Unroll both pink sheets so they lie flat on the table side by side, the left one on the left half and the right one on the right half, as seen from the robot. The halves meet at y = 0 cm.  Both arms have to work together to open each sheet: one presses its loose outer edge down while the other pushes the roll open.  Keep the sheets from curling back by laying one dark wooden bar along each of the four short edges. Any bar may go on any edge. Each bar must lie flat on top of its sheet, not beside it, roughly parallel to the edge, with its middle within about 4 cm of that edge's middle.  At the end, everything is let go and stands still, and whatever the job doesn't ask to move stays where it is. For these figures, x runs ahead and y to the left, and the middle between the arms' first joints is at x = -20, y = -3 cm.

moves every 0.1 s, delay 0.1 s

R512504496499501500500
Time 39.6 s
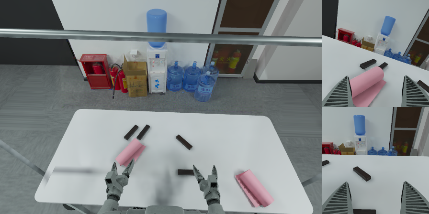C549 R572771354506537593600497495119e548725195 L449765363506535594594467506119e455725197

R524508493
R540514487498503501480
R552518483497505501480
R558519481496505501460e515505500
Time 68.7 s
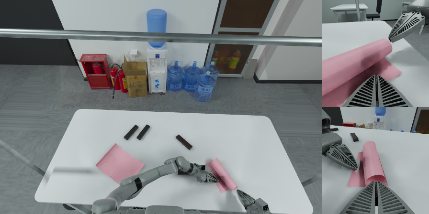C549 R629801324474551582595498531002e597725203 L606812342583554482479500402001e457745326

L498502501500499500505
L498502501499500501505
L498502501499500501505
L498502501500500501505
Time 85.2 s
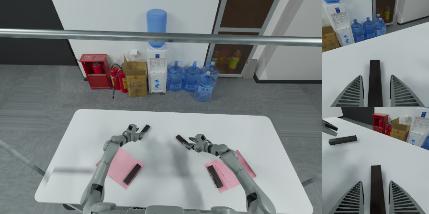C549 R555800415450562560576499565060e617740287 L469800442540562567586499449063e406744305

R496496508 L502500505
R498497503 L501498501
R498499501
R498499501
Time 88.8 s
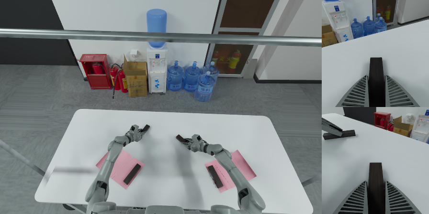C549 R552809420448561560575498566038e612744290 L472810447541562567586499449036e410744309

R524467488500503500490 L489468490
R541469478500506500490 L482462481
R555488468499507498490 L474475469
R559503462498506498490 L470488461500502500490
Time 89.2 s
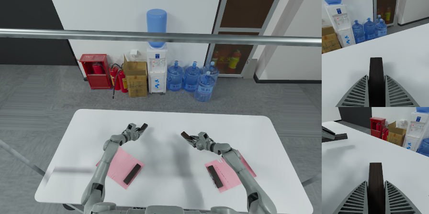C549 R563795417451559565579498561038e619738284 L467798442540561568586499450036e405743304

R557508462498506499490e519481455 L469498458
R553510463497506499490e510489457 L470500461
R548516459496505500490 L473500462
R548514460496505500490 L474498462500502501490
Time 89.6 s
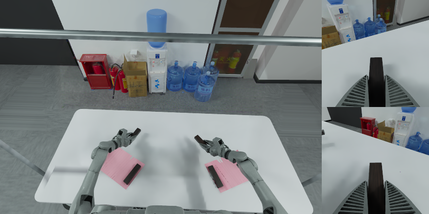C549 R586791405458559569584497554038e626731267 L453796427541562567586499449036e396742289

R553514459496506500490 L473498459
R557513459497507500490e494505460 L471498457
R559512459498507501490e491507462 L470500456499502500490
R560508461498508501490 L471501455
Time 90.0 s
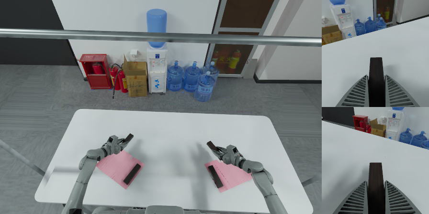C549 R610792389465560572589497546038e625729251 L438794410541562567585500447036e389737269

R561506463498508501490 L471501455
R560506463498508501490 L472503454499502499490
R557508466499507500490 L474506458
R553509469499506500490 L474509461500502500490
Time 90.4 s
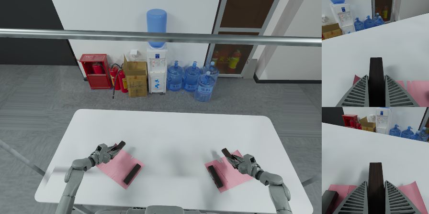C549 R634793375472561575593498536038e623730242 L425793393543562566584499446036e387731254

R539512478500505500490 L480513472
R527514487500504500490 L487516483
R512509493 L493508493
R504501499 L496501499
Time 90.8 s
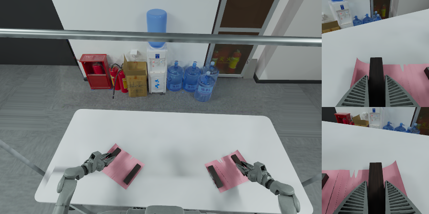C549 R645798368476561575595498532038e621730239 L419798385544562565583499445036e388729246

L498497501
L498497502
L498497502
L498497502
L498498501
hold
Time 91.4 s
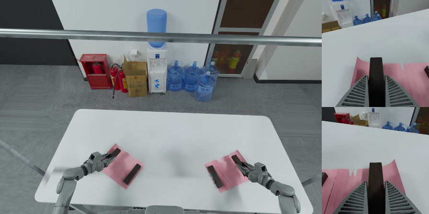C549 R645798368476561576595498531038e621731239 L419798385544562565583499445036e388729246

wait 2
R502515502 L497515502
R503531504 L494531504
R517522509 L486524509
R531504516 L477508515
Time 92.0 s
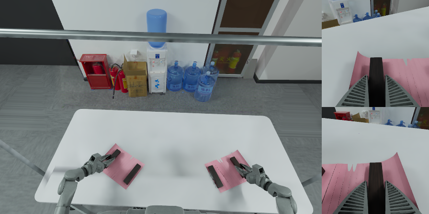C549 R646806368476561575595499532038e621733242 L417805386544562565583499445036e388731248

R535499518 L474502518
R536499517 L475503518
R523498513 L485503512
R510497509 L496503506
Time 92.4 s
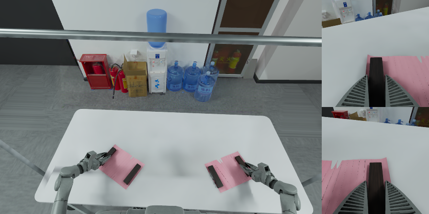C549 R658809373476561575595499531038e622735254 L407808392544562565584499445036e387731255

R501503502 L502506501
R501506500 L501507500
R500505499500499500518 L501504500500500500520
R500502499500499500518 L501502500500500500520
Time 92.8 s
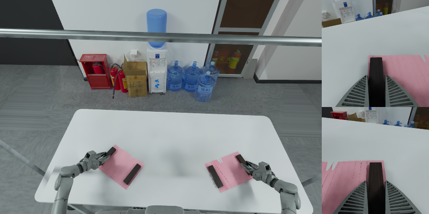C549 R660809374476561576595498532040e622736258 L406809393544562565583500445038e386731256

R500501499500500500514 L501501500500500500515
R500502499
R500502499
R500502499
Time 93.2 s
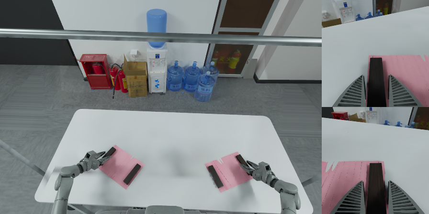C549 R660809374476560576595498532054e623735257 L407810393543562565583500445054e386730256

R500502499
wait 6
R501488497 L499488498
R502476495 L498477496
R504465489 L495463490
R505459483 L494456485
R502470480 L495466484
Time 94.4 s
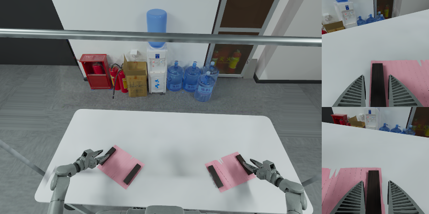C549 R662794372477559577595497531054e625731252 L403795390543561566584501446054e385727252

R500483481 L497478485
R500492489 L499489491
R499499495 L502497497
L502499499
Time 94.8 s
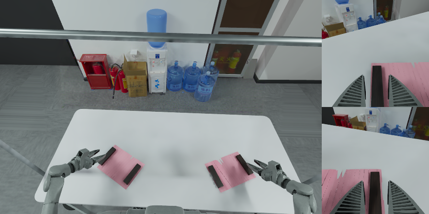C549 R663790367476561576595497532054e626727248 L402790387543562566584500445054e384724248

L502498499
R499498500 L502498499
L502498500
hold
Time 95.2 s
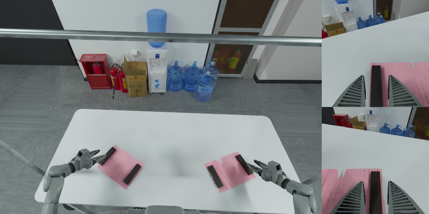C549 R662790367476561576595498532054e626727248 L402790387543562566584500445054e384724248

hold
hold
hold
hold
